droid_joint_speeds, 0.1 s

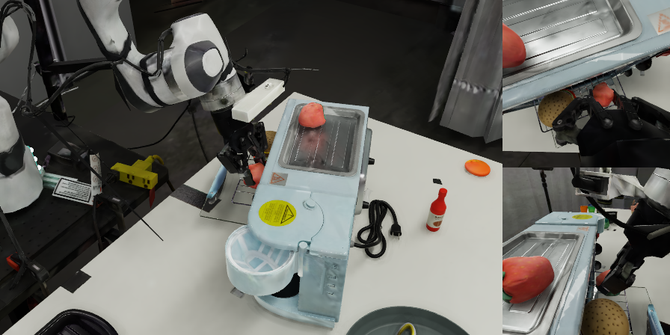R joints 14 16 16 -138 -82 163 -73, 451 285 123, 44 0 -90, 0 -100 0, 44. Camera 931 -453 860, -43 64 -63, 83 55 -1

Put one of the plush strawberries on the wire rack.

[0.00, 0.00, 0.00, 0.00, 0.00, 0.00, 0.00, 0.95]
